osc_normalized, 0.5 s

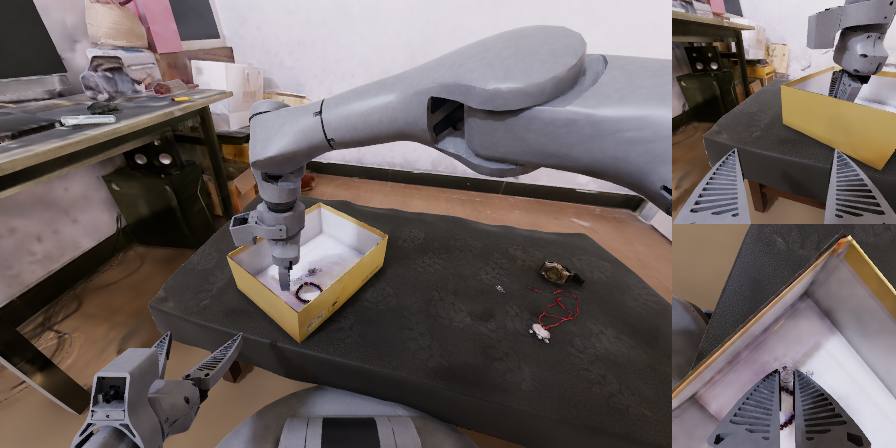R 492 144 41, 10 8 -99, 99 10 11, 17. L 323 265 74, 91 1 -41, 0 -100 -2, 119. Base. Camera 42 24 538, 81 0 -58, 0 -100 0

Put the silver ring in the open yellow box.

[0.001, -0.003, -0.050, -0.010, 0.005, -0.005, 0.42, 0.000, 0.000, 0.000, 0.000, 0.000, 0.000, -0.99, 0.000, 0.000, 0.000]
